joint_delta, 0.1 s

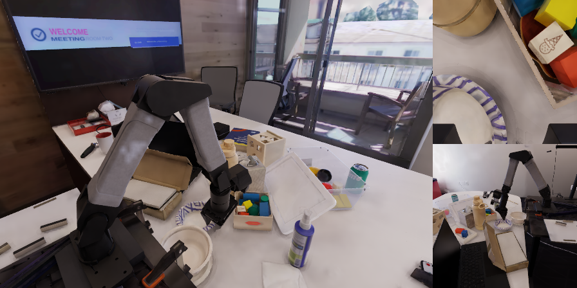R joints -14 127 52 -4 -19 -20, 308 -33 38, 25 27 -93, 17 -96 -23, 28. Camera -31 -405 592, 63 64 -44, 70 -71 -2

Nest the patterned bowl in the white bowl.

R508507505518514509500
